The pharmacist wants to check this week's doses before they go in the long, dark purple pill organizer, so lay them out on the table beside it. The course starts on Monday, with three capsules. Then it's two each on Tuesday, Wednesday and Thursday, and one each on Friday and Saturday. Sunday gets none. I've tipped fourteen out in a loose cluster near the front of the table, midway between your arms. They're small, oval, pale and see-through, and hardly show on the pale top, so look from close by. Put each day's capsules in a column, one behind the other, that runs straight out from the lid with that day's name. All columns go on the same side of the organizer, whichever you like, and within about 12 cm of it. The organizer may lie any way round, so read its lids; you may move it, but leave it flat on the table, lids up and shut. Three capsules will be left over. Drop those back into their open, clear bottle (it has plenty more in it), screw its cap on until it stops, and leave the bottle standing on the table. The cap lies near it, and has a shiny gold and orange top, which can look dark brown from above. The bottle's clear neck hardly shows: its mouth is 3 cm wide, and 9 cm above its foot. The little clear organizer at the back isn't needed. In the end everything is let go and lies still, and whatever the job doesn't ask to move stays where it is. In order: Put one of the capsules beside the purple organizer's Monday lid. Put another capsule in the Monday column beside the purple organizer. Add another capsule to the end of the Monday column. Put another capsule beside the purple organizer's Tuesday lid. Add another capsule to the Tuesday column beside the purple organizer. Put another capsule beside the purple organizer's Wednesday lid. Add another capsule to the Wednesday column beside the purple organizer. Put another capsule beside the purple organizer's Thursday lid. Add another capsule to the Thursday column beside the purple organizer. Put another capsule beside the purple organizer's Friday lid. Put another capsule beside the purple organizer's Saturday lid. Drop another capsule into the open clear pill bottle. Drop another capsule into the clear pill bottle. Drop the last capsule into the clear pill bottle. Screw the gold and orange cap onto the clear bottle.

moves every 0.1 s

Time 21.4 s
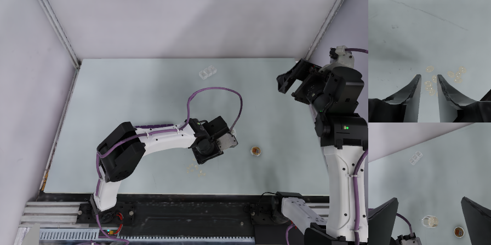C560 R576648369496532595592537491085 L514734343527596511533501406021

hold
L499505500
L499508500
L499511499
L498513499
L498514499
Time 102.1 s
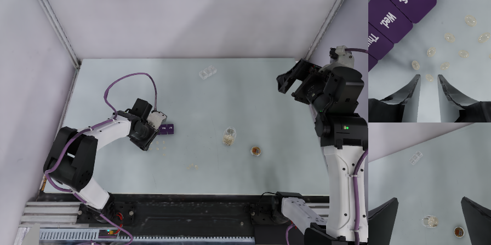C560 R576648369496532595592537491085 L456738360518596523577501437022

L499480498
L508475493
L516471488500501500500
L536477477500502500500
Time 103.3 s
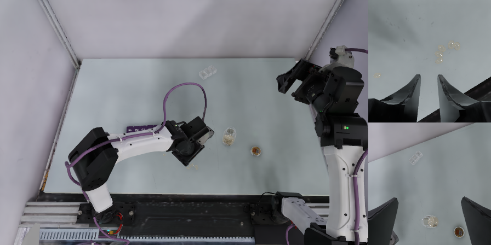C560 R576648369496532595592537491085 L499731340522596520569499427022

L515516490501496502500
L502513496501497501500
L500508501502497500500
L499505500
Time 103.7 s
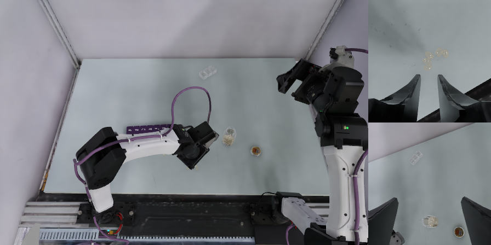C560 R576648369496532595592537491085 L502733339521596520570499429022

L497506498
L496506498
L496506498
L496506498
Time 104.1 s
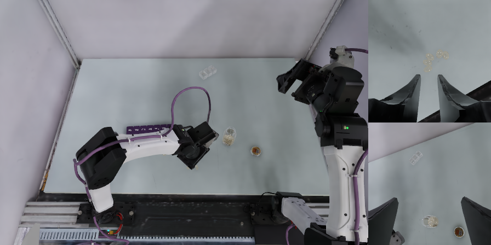C560 R576648369496532595592537491085 L502733339521595521571499430022

L496505497
L498502498
L499501499
hold
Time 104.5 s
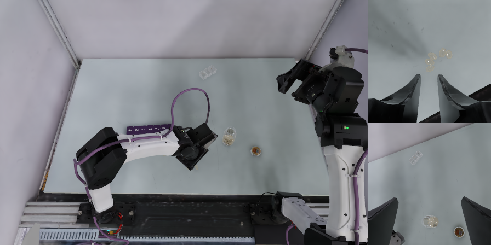C560 R576648369496532595592537491085 L501734339520596521571501430022

hold
L500504499
L500507499
L500510499
L500510499
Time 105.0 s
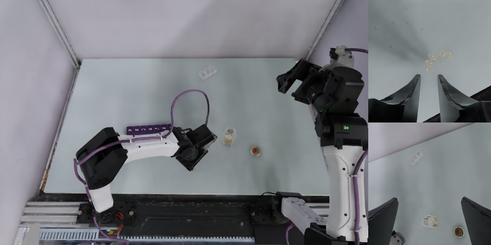C560 R576648369496532595592537491085 L501736338520596521571501430022

L501511500
L501512500
L501512501
L501510500
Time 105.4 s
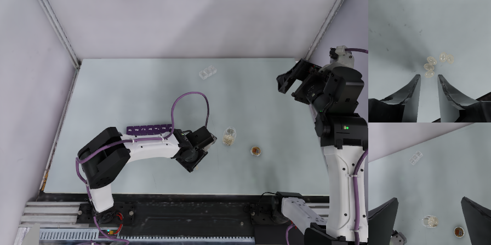C560 R576648369496532595592537491085 L501739338520596521571501430022

L501506500
L501504500
L500503500
L500503500
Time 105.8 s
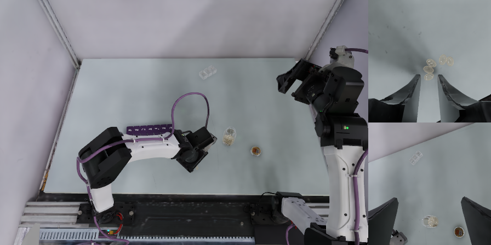C560 R576648369496532595592537491085 L501739339521595522571500430022

L499503500
L499502500
hold
hold
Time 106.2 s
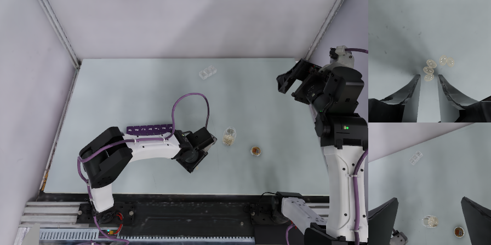C560 R576648369496532595592537491085 L501740338520596521571501430022

hold
hold
L500500500500500501484
L500500500500500501484
L500500500500500500489
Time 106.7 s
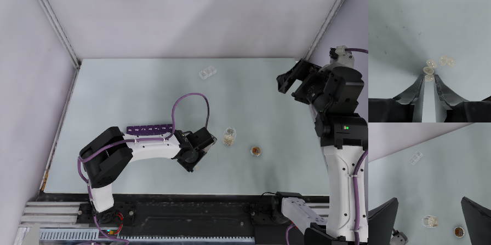C560 R576648369496532595592537491085 L501740338520596521571501430012

L500499500500500500495
L500499500500500500495
L500500500500500500495
L500496500
L500491500
L500484500
L500477500
L494469505500497500490
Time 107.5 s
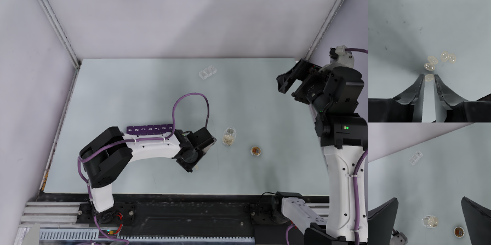C560 R576648369496532595592537491085 L500740338518596520571501430012

L489463510501494498490
L470467520502487497490
L452472530503479497490
L438479537503474497490
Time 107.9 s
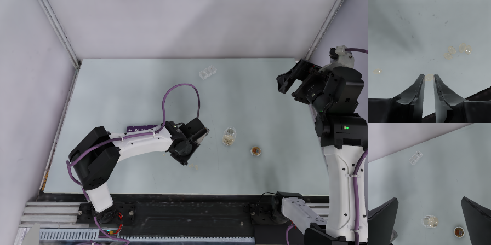C560 R576648369496532595592537491085 L492732344517596523579501439012

L429489534501472499490
L429494531500473500490
L431495530500474500490
L433494531501474499490
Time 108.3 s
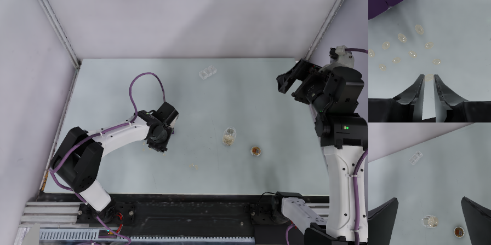C560 R576648369496532595592537491085 L471732355509596526594501465012

L433493530501474499490
L437495528502476499490
L441496526502478500490
L459506517502486500490
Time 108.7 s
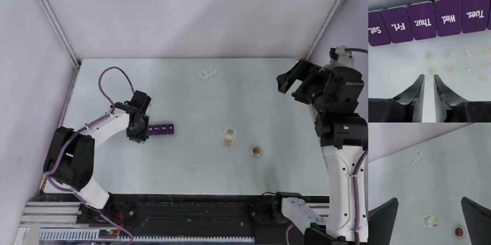C560 R576648369496532595592537491085 L451732364501596528600501493012

L475516510502493500490
L490520505
L497521503
L498514505
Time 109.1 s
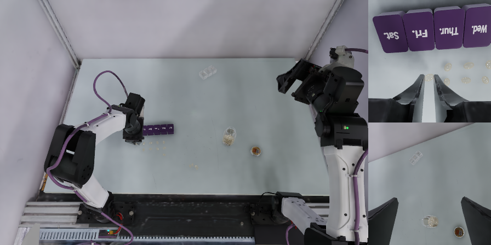C560 R576648369496532595592537491085 L447737365499596527600502497012

L498508507503500499490
L498504506503500499490
L497502504
L497502502
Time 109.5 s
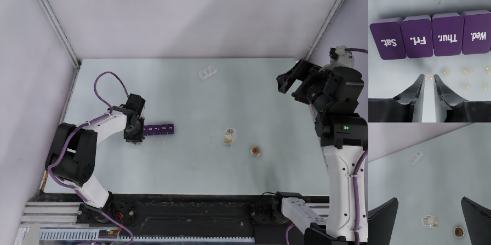C560 R576648369496532595592537491085 L448739366500596528600501497012

L497502502
L497501502
L496501501
L497501501
